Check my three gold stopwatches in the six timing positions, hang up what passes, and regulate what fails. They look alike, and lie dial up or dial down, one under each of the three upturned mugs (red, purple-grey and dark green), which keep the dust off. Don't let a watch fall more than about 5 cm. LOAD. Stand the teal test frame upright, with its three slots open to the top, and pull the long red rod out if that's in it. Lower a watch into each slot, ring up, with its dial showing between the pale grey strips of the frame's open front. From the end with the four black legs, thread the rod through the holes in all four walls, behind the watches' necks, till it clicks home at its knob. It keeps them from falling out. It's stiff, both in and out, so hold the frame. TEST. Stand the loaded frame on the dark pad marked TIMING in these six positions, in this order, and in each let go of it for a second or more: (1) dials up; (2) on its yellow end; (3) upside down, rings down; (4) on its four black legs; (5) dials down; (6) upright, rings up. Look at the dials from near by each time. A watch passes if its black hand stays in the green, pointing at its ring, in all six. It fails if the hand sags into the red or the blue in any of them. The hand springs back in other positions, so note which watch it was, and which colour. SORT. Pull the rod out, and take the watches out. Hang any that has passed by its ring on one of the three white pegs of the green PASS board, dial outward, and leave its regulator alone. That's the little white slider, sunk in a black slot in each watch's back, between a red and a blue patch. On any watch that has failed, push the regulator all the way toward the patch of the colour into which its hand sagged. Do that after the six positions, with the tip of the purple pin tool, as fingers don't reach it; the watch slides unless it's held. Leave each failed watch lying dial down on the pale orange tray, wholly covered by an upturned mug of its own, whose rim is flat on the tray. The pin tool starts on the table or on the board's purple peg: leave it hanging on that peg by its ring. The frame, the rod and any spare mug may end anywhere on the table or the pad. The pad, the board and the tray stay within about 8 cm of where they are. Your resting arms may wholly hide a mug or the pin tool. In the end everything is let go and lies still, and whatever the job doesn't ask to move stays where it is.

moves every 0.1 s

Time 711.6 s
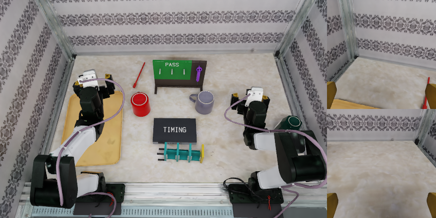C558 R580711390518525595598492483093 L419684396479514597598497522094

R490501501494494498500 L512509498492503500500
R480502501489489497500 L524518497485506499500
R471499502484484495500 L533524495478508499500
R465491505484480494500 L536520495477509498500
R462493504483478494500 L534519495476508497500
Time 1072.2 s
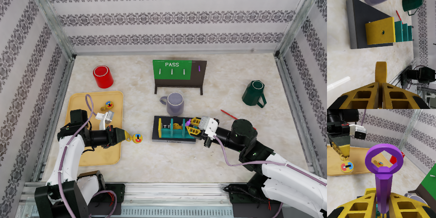C558 R511685343413511547542471586012 L454708342583547529552415489004

R515513548486529503490 L463521505495478501497
R515508548487529504490 L464521505495478501497
R515505549488529505490 L464522505495478501497
R515499549489529506490 L463522505495478501497
R515495550491529506490 L462522507496478501497
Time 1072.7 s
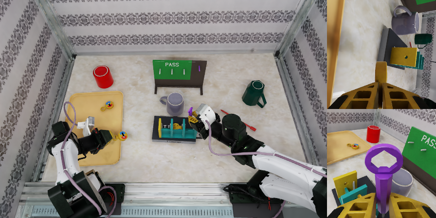C558 R515694357429523567565483574012 L439714345571550550552415511004

R515495549491529506490 L461522508496477501497
R516498549491530506490 L460522510496477501497
R516501548490530506490 L459522511495475501497
R517504547489530505490 L457522512495474501497
R518508546488530504490 L461525512494479500497
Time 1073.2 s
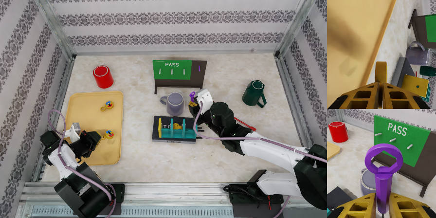C558 R518695375455531584587494549012 L423721348550554568546417533004

R520513545487530503490 L463528512493484499497
R521521543486529502490 L473529511492494499497
R522527541485529501490 L482530509492501498497
R521529537486528501490 L487520508496504501497
R520528532487526500490 L487509510501505505497
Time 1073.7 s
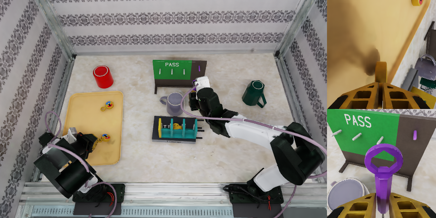C558 R522701391480542588598501522012 L417731350550560562536420548004

R519525527489523500490 L489504509504505506497
R517518518492517500490 L492503506503504505497
R515515515494513499490 L494503504502503504497
R513513515495511498490 L495502504502502504497
R510512517496509498490 L495502504502501503497
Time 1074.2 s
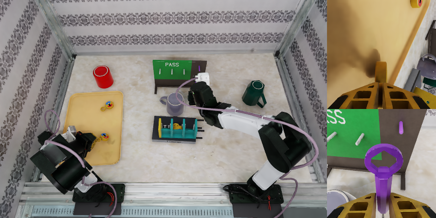C558 R524706397492548587600503508012 L416732351551560562539420545004

R510511516496508498490 L495502504502501503497
R510511513496508498490 L495502503502501503497
R510510512496508497490 L495502503502501503497
R509510512496507497490 L496502503502501503497
R510511512496507497490 L496502502501500503497
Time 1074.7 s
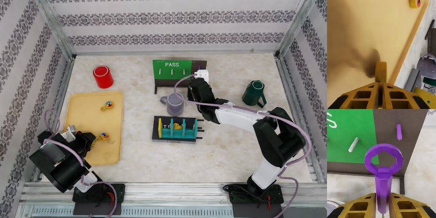C558 R525707401495549587600503504012 L416732351551559562540419544004

R510511510496507497490 L496502501
R510511507497506498490 L498502500
R509510505497506498490 L499502500
R509509504497505498490 L499502499
R509509504497505498490 L499502499
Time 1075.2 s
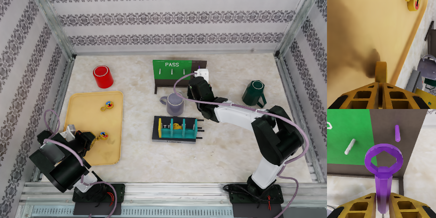C558 R525707403496549587600503503012 L415732352550559563541420542004

R509509504497505498490 L500502498
R507508503497505498490 L500502498
R505505501498503498490 L501502498
R502502500 L501501498
L501501498
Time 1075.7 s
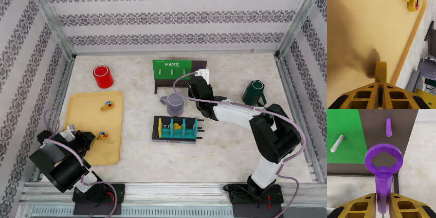C558 R527709403501552586600501498012 L415732352550559563542420542004

hold
hold
hold
hold
R500500504 L501501499499500499527
R500501507500501500490 L501501499499500499527
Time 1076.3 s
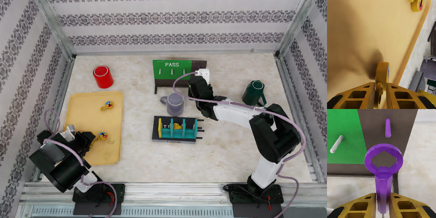C558 R527709404501552586600500498012 L414733352548562562543422544020

R501501510 L502499500500500498518
R502502510 L504496501502500497500
R503503510500501499490 L504495502503501497500
R502503510 L504495502503501497500
R501503510500501499490 L501493499504498498500
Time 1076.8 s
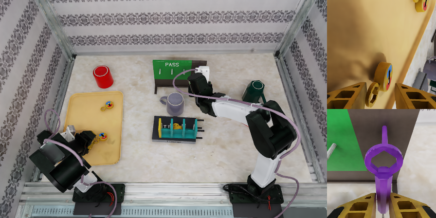C558 R528710408503552586600500496012 L414733351548563561544423545029

R501502510 L499490497505495500500
R501501507 L497489494506493502500
R501501503 L497488492506492502500
L497490491506491502500
L498491491505491501500
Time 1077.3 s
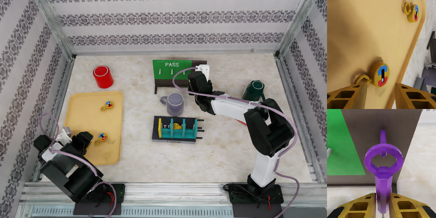C558 R528710410504552586600501494012 L411730349537561570546422543029

L501479493505492500500
L503466496505492499500
L505470498504494497500
L504472511502497500500
L502475524500500503500
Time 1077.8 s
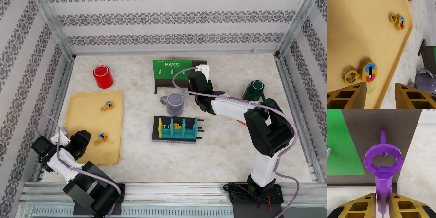C558 R528710410504552586600500495012 L412721349531558575545421542029

L500479537498503508500
L492483546499502515500
L484488541499499515500
L481492544499498517540
L480492547499499519540
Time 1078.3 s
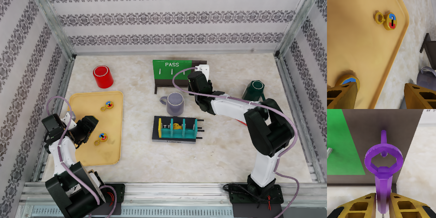C558 R528710410504552586600500495012 L416719360533565568555428542049

L482488549501501520540
L482487552502502520525
L482488552502502521514
L484489549502502520500
L485489551502503521500
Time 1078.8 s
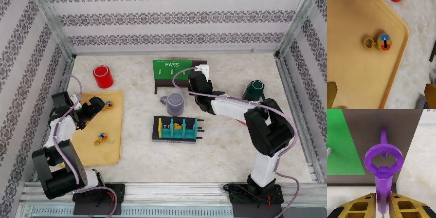C558 R528710410505552586600500495012 L415718376527573562571441539092

L485489552502504522500
L486490550502504521500
L487491549501505521500
L487493548500506522500
L488494545499506521500
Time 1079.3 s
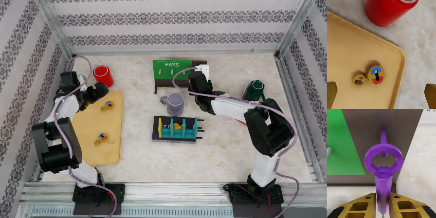C558 R528710410505552586600500495012 L414715397518578560585457532092

L489496543497506521500
L490498542496506521500
L490498539496506520500
L491500538495506520500
L490500534495505519500
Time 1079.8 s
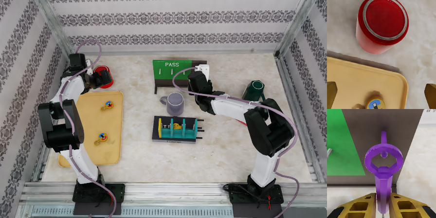C558 R528710410504551586600500495012 L413713413508582556594474524092

L490501532495505518500
L491502522496504515500
L491503518496503514500
L492503516496503513500
L492502517497502512500
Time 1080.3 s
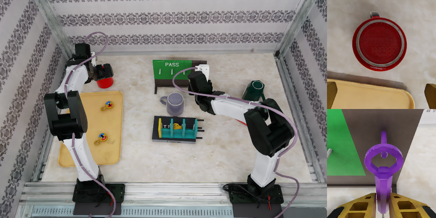C558 R528710410504551586600500495012 L413713422501585553597487519092

L493502515497502511500
L493502512498501510500
L493502512498501509500
L494502512498501509500
L494502513498502509500
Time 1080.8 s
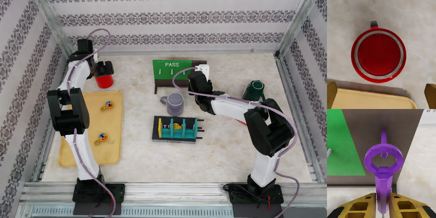C558 R528710410504551586600500495012 L413713426498586551598492517092

L494503511498501509500
L494503508498501507500
L494503505499500506500
L494503504499500506500
L494503504500500506500
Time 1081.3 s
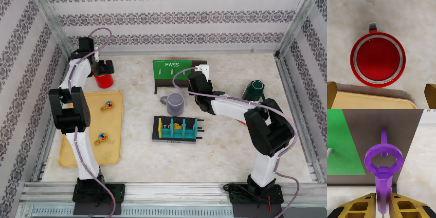C558 R528710410504551586600500495012 L413713428496586551599495516092

L494503505500500506500
L495502505500500505500
L497501504500500503500
L498499503
L499498501
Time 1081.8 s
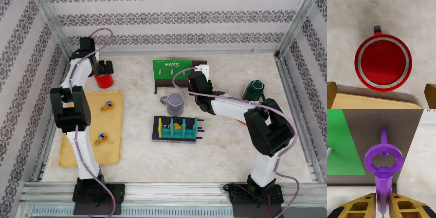C558 R528710410504551586600500495012 L411714429492586550599500516092

hold
hold
hold
R500501502 L501507505499503501500
R500501504 L502515509498507503500
R500502506 L501523513497507503500
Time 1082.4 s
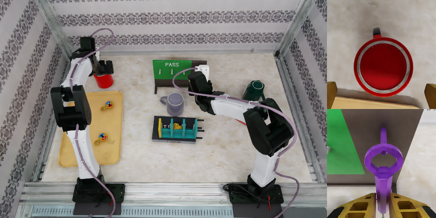C558 R528712410505552585600499495012 L411716430492587549599502513092

R500500507 L501527513496505502500
R498496506 L500518511498503501500
R497493507502500500490 L500514510499502500500
R497494508 L499510509
R497494509 L499511510500501500500
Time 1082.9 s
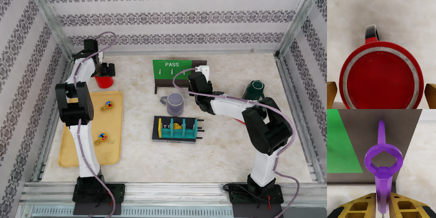C558 R529713411505553585600499495012 L411724434493589546600504509092

R498494509 L499511508
R498493512502501500490 L499509507
R498492515 L500505505500500499500
R499492516 L499503506
R500491516 L499502505
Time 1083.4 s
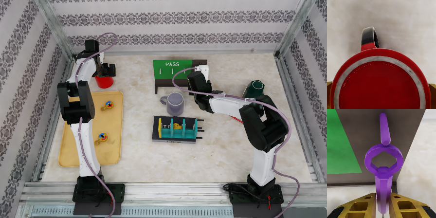C558 R529715413506554584600498493012 L411727436493589545600504509092

R498488515503501500490 L500503502
R496487516 L500503500
R495488513 L500503500
R497489509 L500503500
R497488507 L500503500
